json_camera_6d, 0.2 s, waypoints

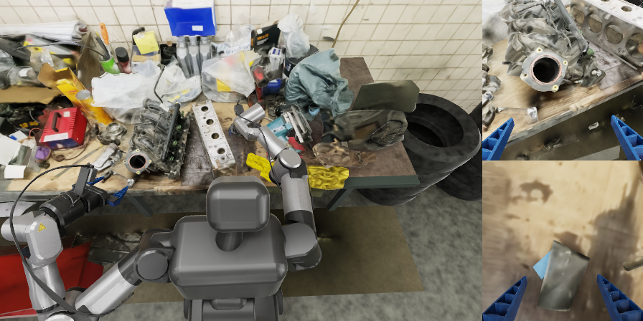R -5 -146 1286, -14 7 99, 96 -25 16, 75. L -455 84 889, 30 -36 88, 93 31 -19, 101. Camera 1044, 0 -52 -85
{"right": {"position": [-0.005, -0.146, 1.286], "rotation": [-0.257, -0.966, 0.034, 0.956, -0.249, 0.155], "gripper": 0.075}, "left": {"position": [-0.455, 0.084, 0.889], "rotation": [0.203, -0.880, -0.428, 0.933, 0.307, -0.189], "gripper": 0.101}}

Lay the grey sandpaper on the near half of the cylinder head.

{"right": {"position": [-0.004, -0.139, 1.296], "rotation": [-0.259, -0.965, 0.038, 0.956, -0.250, 0.153], "gripper": 0.070}, "left": {"position": [-0.455, 0.084, 0.889], "rotation": [0.203, -0.880, -0.428, 0.933, 0.307, -0.189], "gripper": 0.101}}
